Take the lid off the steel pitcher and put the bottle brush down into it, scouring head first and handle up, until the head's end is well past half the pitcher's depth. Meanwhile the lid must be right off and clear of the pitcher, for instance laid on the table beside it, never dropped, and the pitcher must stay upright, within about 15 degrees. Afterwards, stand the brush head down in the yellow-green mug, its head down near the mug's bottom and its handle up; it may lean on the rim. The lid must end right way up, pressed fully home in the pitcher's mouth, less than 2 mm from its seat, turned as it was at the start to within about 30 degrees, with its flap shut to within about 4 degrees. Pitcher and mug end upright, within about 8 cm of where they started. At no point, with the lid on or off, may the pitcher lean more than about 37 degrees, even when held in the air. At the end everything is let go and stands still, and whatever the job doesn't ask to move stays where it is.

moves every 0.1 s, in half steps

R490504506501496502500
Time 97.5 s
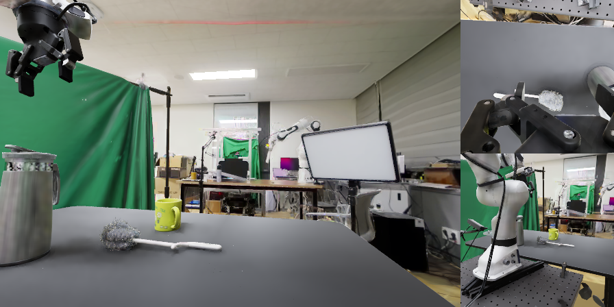C496 R406462344527595486405529514087e391379235

R483506512500492506500
R458516527505480514500
R436524540507470522500
R412536556508458533500
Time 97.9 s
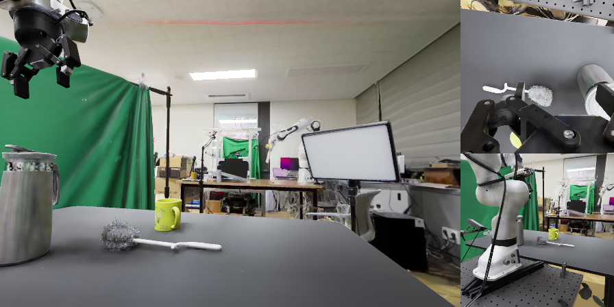C496 R400464347523597491403524505087e393378236

R395544564509450537500
R399546563507452537500
R407546557506454534500
R429536544503466528500
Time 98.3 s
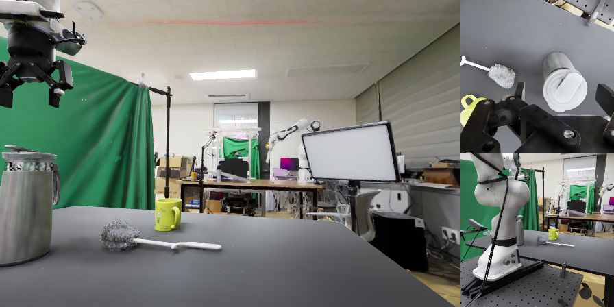C496 R385470356508600498402508483087e396376241

R448526534503474521500
R470514521502484515500
R482504514503490511500
R489498510502494507500
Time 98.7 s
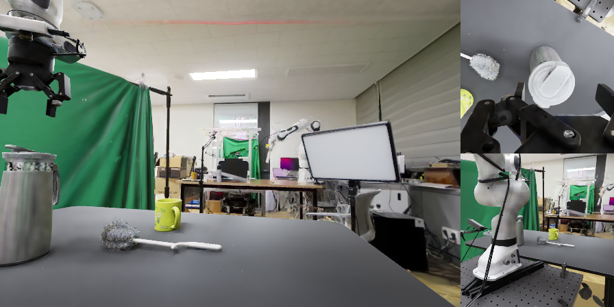C496 R381473359502600499403502475087e398375245

R492496506503496505500
R492498506503498505500
R493498504503498505500
R495498503
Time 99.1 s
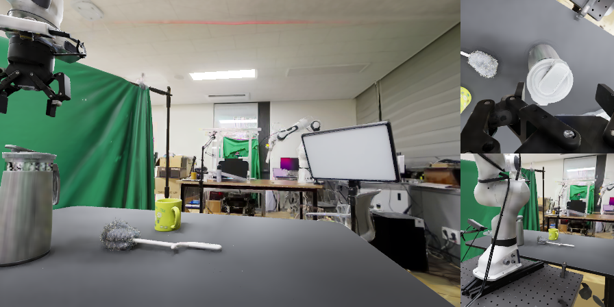C496 R380472359501600500403501475087e398375245

hold
hold
hold
hold
hold
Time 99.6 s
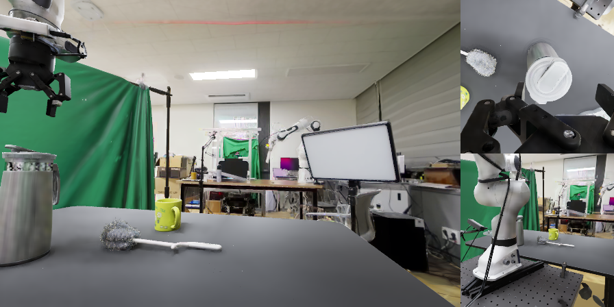C496 R380472360500600500403500474087e398375245

R500508498500510500470
R498512500500518500470
R494530499500542500473
R492544500499564498482
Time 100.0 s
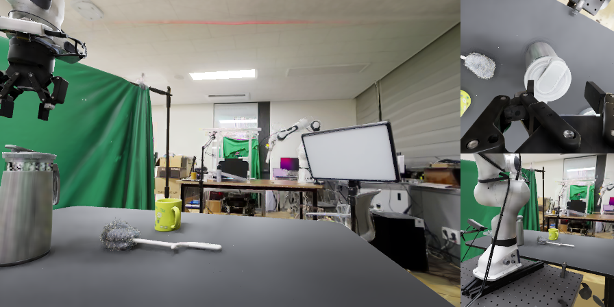C496 R379473360498600500401499484062e398375246

R492560500499572498492
R492570500499572496500
R498572501499554498500
R502570500499538498500
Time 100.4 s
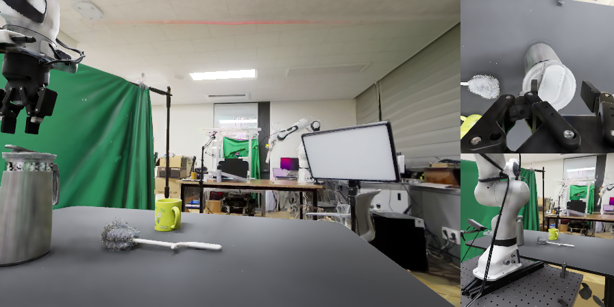C496 R377482360499600501401499513058e396374249

R504560499499522498500
R504550499499514498500
R504534499499510498500
R502524499499508496500
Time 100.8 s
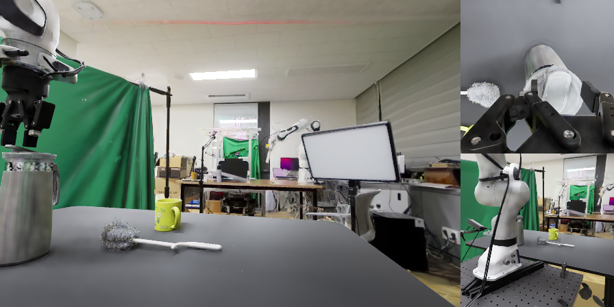C496 R377489360498600500402498518058e396374252

R502514499499508496500
R502510499499506496500
R504506499499506496500
R506506500499506496500
R506506500499506496500
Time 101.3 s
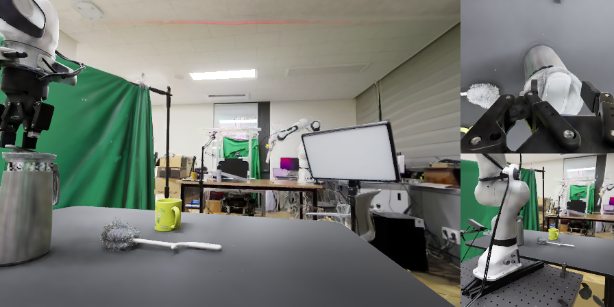C496 R377489360499600500402499519058e396374253

R504506499499506496500
R504506499
R504504499
R504502501
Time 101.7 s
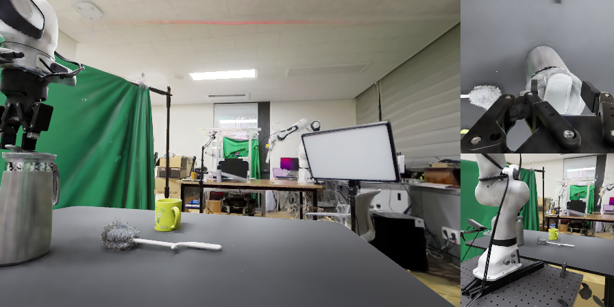C496 R377490359500600500402500521058e395374253

hold
hold
hold
R504500501500500500460
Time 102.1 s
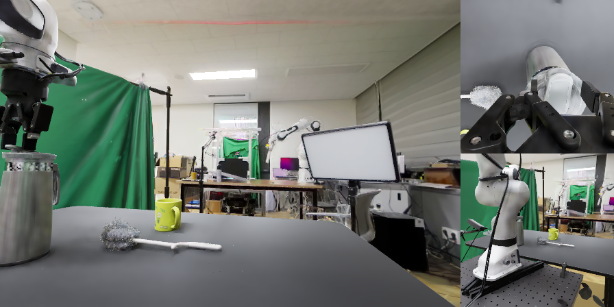C496 R378490360500600500402500521056e395374253

R504500501500500500460
R504500501500500500460
R504500499500500500460
R502498499500500500463
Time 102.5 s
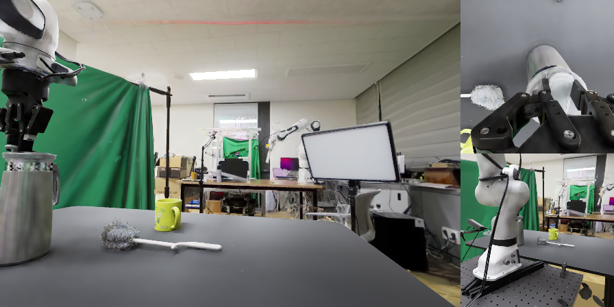C496 R378490360500600500402500521032e395374253

R502498499500500500468
R502492499500500500468
R502486499500500500468
R502468499
R505450497
R517428496
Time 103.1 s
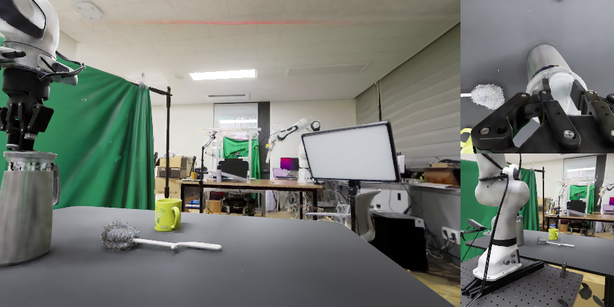C496 R378489360500600500402500522032e395374252

R531410493
R542408490
R549416486
R546438483
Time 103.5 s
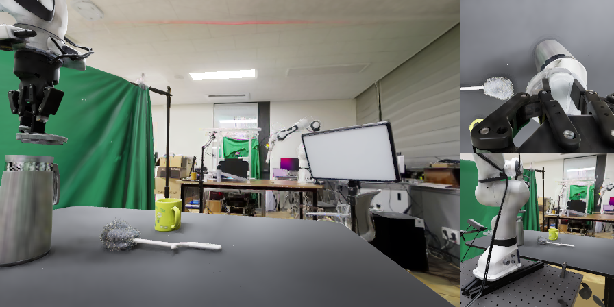C496 R384478361501600501403500524032e395375247

R542456482498494501490
R525472484498494501490
R514480485498492501490
R503484486496492501490
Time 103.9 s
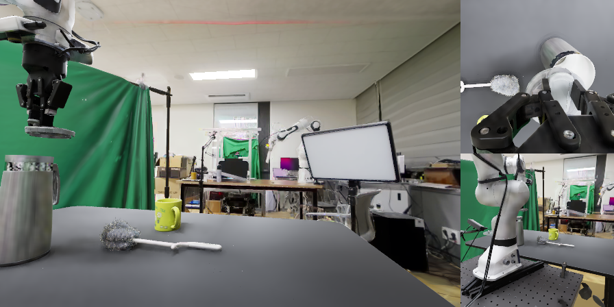C496 R388476360501600501403500524032e395375245

R501486486496494501490
R501486486496494501490
R501486488498494501490
R501486490498494501490
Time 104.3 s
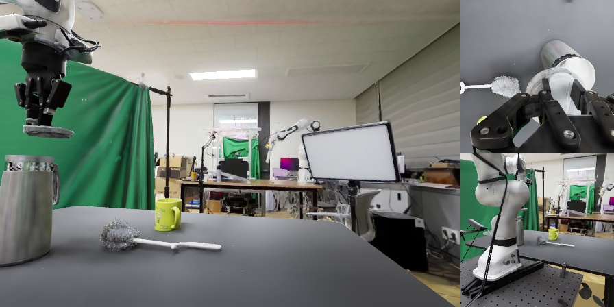C496 R388475359501600500402501522032e395375244

R501486494
R499492498
R498496500
hold
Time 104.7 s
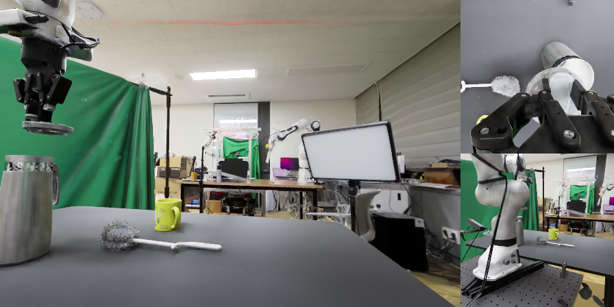C496 R388474358501600500402501520032e395376243

hold
R498504501
R498504501
R498504501
R498504501
R498504501
R498504501
R498504501
R506508500500504502490
R516512500500506502490
R542524498502514500490
R563538497502520500490
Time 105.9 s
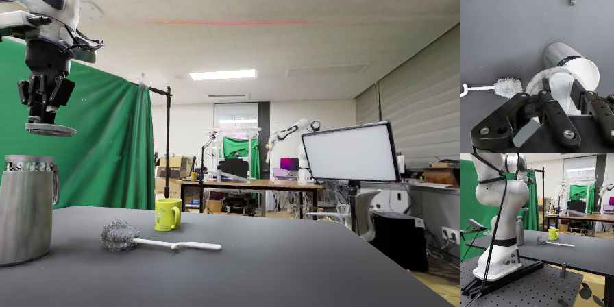C496 R391475358500600499403500524032e395375244

R594556495502532500490
R617570494504538499490
R632588492503544497490
R636598491503548497490
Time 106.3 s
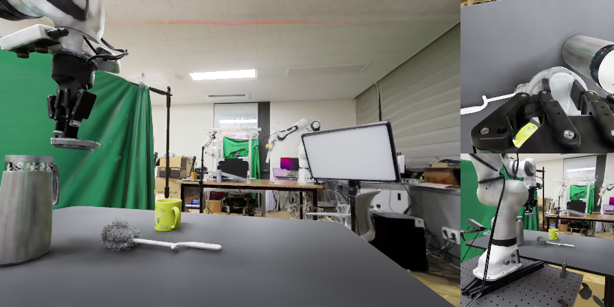C496 R408484357497600499409498541032e395375247

R629612487501548494490
R621622487502546492490
R605638483502542492490
R591650482500540494490
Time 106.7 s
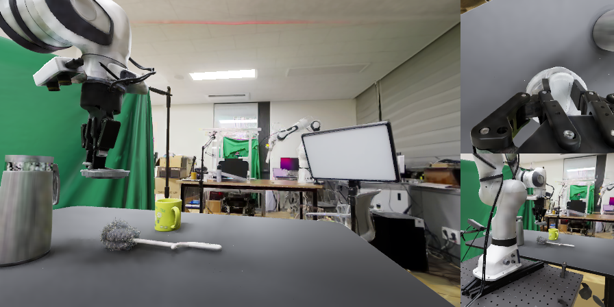C496 R426501354497600500420498560032e398373258

R579658481500538494490
R573660481500538494490
R562654485500532494490
R551648486499528496490
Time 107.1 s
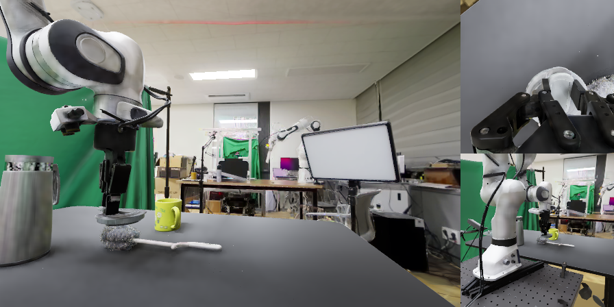C496 R437523350498600500432499573031e407374277

R537630493499520496490
R525614498499516496490
R515588506501510496490
R507568512501506496490
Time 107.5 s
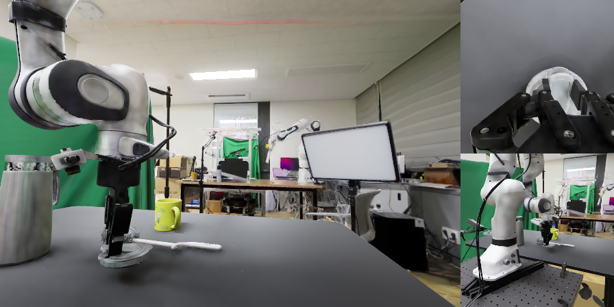C496 R441540348499600499438500578031e417379293

R504546516
R502530515
R500518515
R497510512
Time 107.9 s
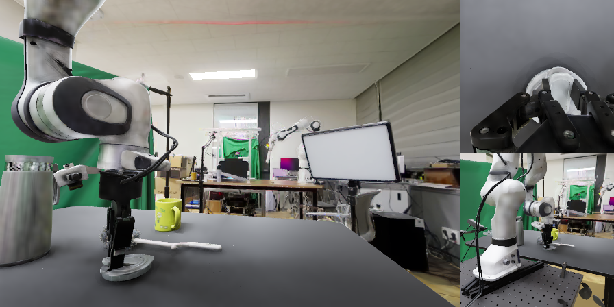C496 R441544349499600498438500579032e420382298

R496504509
R496504507
R496504507
R496504507
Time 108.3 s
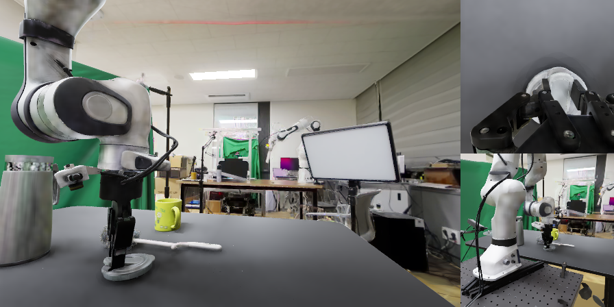C496 R442544349499600499438500579031e420382299

R495504505
R495504503
R494504500
R496504499
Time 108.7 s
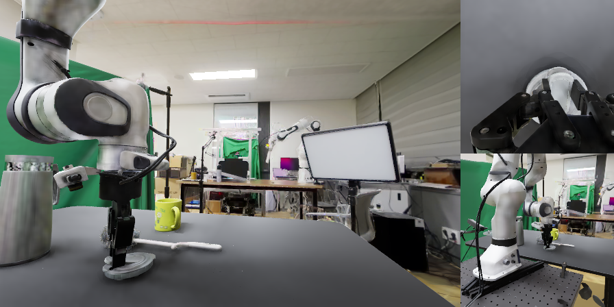C496 R441544350500600500439500579031e420382299

R497504497
R497504495
R497504495
R497504495
R497504495
R497504495
R497504495
R497502495500500502522
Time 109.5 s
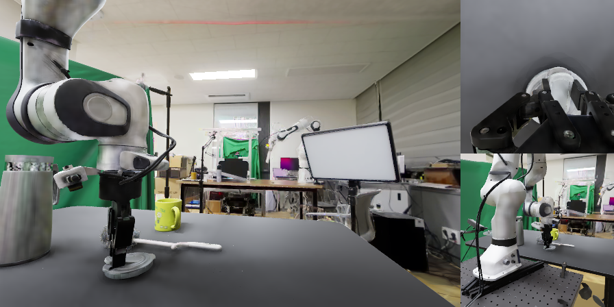C496 R441545350501600500439500579031e420383299

R497502495500500502522
R497496495500500502522
R497490495500500502516
R501472496500500502507
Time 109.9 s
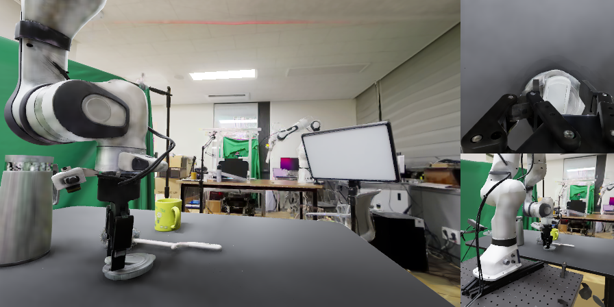C496 R441545350500600499438501579054e420383299

R502454499
R511434507499506506500
R519416513497512512500
R537404532494526523500
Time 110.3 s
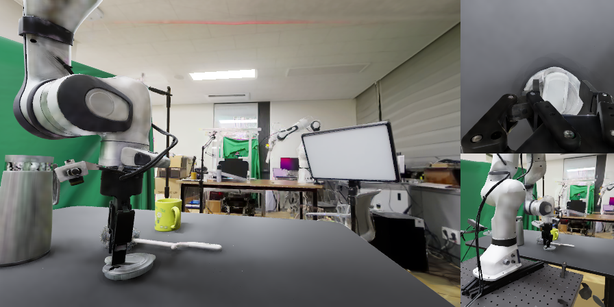C496 R441542350497600498442500582054e420381297

R554402549494534533500
R573412572492548548500
R584426591489558559500
R591444605489566567500
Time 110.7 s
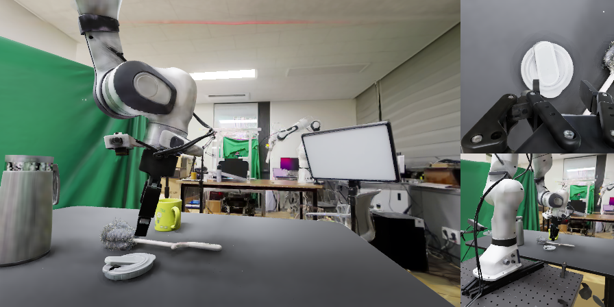C496 R451531358477597495467497594054e423381294

R597464615488568571500
R581490611490564565500
R564506607489556559500
R535516591492542548500
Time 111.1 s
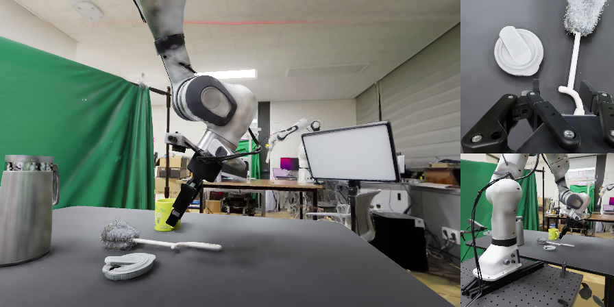C496 R463531369450586501499499600054e438391302

R515514578497532538500
R499506560500520525500
R491494545504512517500
R489478534505506512500
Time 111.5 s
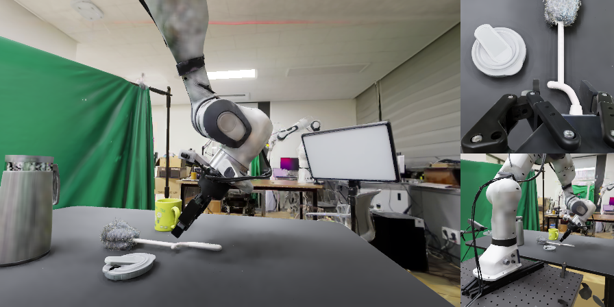C496 R465538374442581503509503600054e445400308

R490464531506504510500
R493458529508502508500
R493458527508502508500
R494458525508502508500
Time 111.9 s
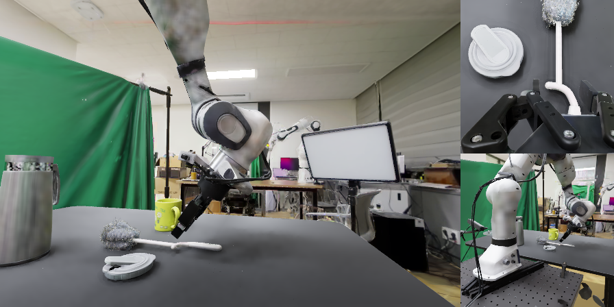C496 R464538375441581504510503599054e446400309

R492460523508502508500
R495464519507502506500
R498472510505500503500
R500480502
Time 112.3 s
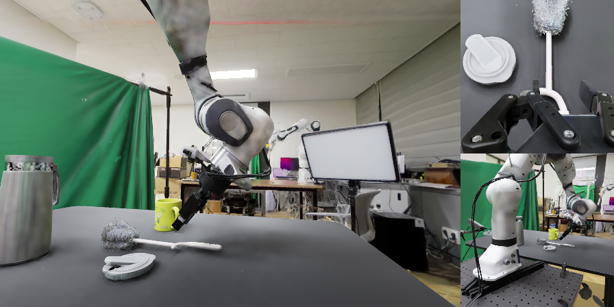C496 R464534378439579506511501599054e446400308

R499488496
R499496496
R497502495
R495504495
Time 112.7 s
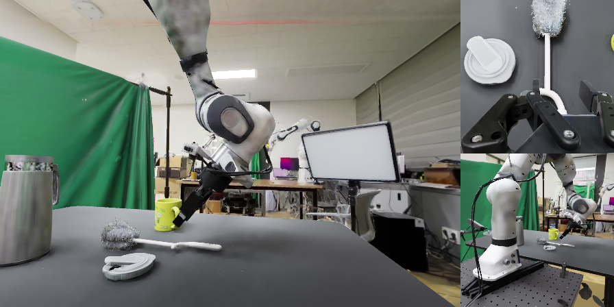C496 R464533378439579507511500599054e446399308

R495504495
R497504495
hold
hold
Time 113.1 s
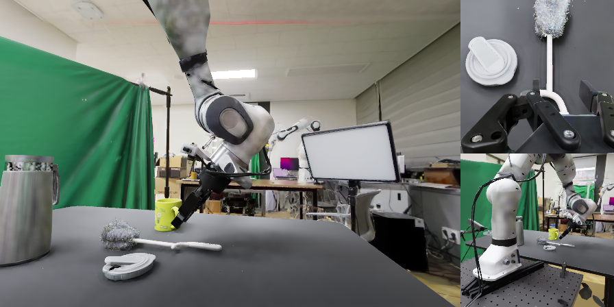C496 R463533377438578506510500599054e446399308

hold
hold
hold
R498508500500502498488
R492516498500502498488
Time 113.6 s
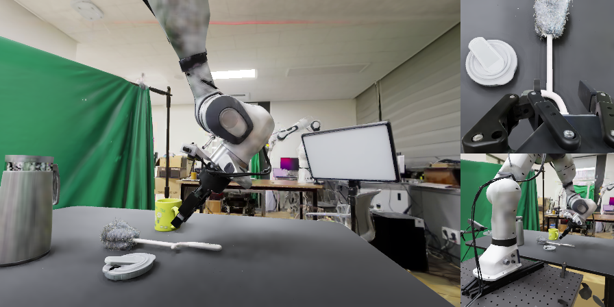C496 R463533377438578506511500599047e445399308

R482534498500502498490
R471550499
R465562501
R462572505
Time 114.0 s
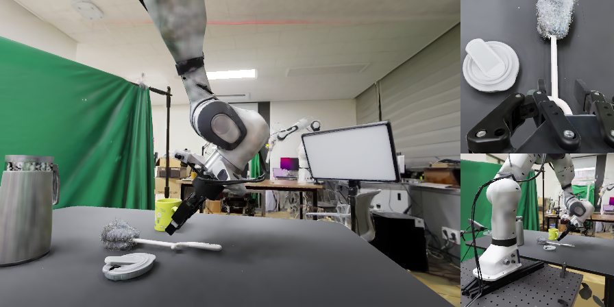C496 R459538376438578508512500599041e445400308

R467568508
R475562510
R484548513
R493536513
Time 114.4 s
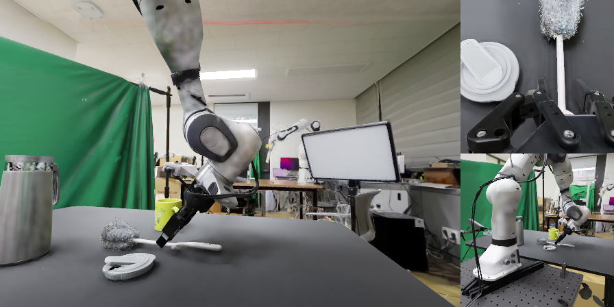C496 R455544376438578507511500599041e446402310

R499526512
R501520511
R501518511
R501518511
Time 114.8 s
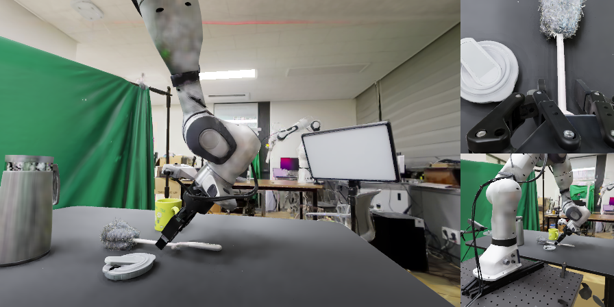C496 R455545376439579507512500599041e446403311

R501516511
R502512509
R504508509
R505504505
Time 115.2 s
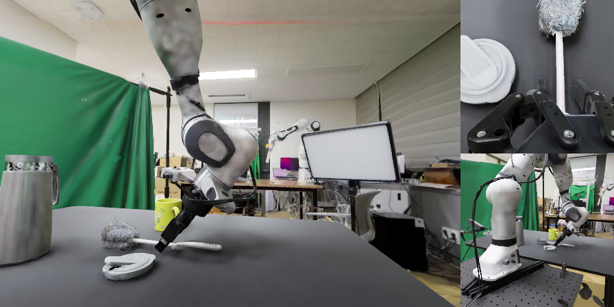C496 R454547377439579507511500599041e446404312

R505500503
R504498499
R502498499
R501496496
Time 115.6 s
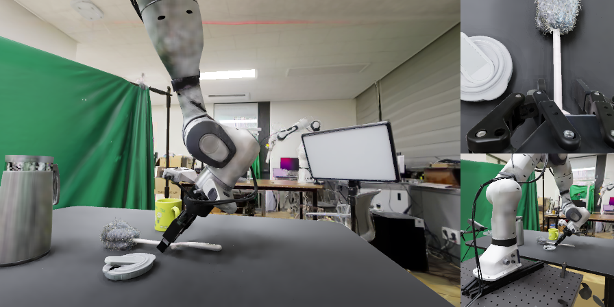C496 R455547378439579507511500599041e447404312

R499498496
R499498498
R497496497
R497496497
R497496497
R497496497
R497496497500500502460
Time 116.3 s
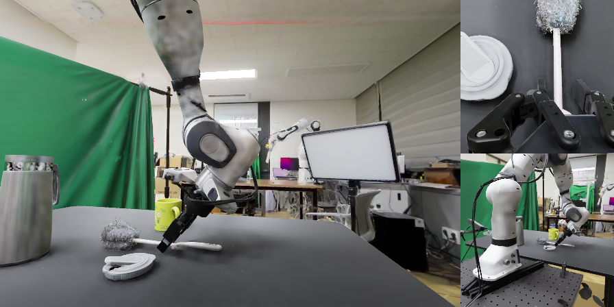C496 R455547378439579507511500599040e447404312

R497496497500500502460
R499496498500500502461
R499498498500500502470
R500498500500500500480
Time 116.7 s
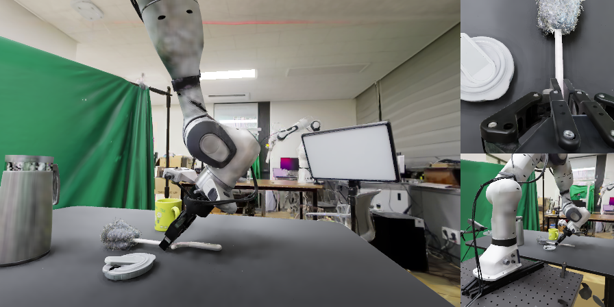C496 R455547377439579507511500599008e447404312

R500498500500500500490
R500498500500500500494
R500498500500500500494
R500498500500500500494
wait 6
R500496500
R500494500
R500486500
R500478500
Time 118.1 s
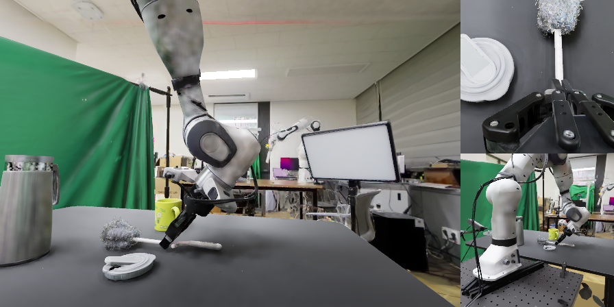C496 R455546378439579507511500599006e446404312

R500460500
R500446498
R498424500505496497494
R496410501510490494494
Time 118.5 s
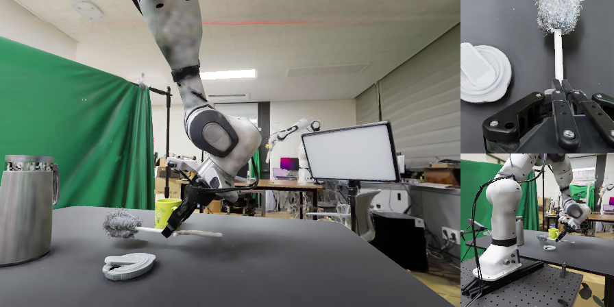C496 R455539379438578508510497599006e444400310

R486392507523476489494
R478382513536464486494
R464370520554448481494
R453362523566438477494
